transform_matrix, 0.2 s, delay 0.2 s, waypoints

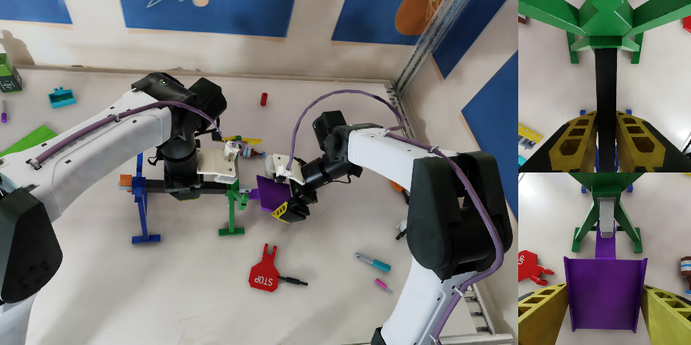R 347 -141 45, -6 68 -73, 100 6 -3, 82. L 337 39 101, 0 -7 -100, -100 -7 1, 18. Camera -1 -2 699, 53 -14 -84, -8 -99 12
right matrix: -0.023 0.998 -0.057 0.347 0.727 0.056 0.684 -0.141 0.686 -0.026 -0.727 0.045; gripper: 0.082
left matrix: 0.069 -0.998 0.000 0.337 -0.995 -0.068 -0.075 0.039 0.074 0.005 -0.997 0.101; gripper: 0.018

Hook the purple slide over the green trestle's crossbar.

right matrix: -0.046 0.998 -0.043 0.350 0.732 0.063 0.678 -0.131 0.680 0.000 -0.734 0.045; gripper: 0.070
left matrix: 0.067 -0.998 -0.001 0.337 -0.995 -0.067 -0.074 0.039 0.074 0.006 -0.997 0.101; gripper: 0.012
